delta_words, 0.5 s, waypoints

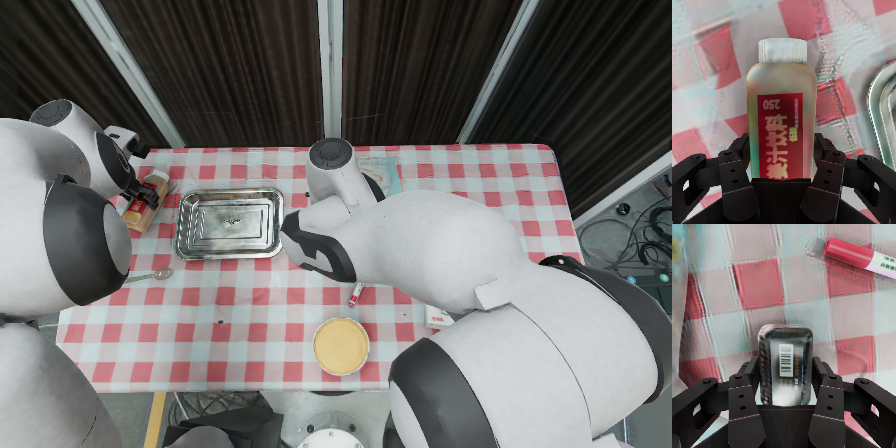R -14 854 341, 0 100 0, -15 0 -99, 44. L -480 848 416, -1 100 0, 94 1 -33, 53. Camera 884, -1 92 38, 100 1 0

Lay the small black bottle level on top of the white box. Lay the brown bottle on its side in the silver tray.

R right 70 up 74 near 52 tipaway 0 close 40 L right 77 up 64 near 13 cw 25 close 40
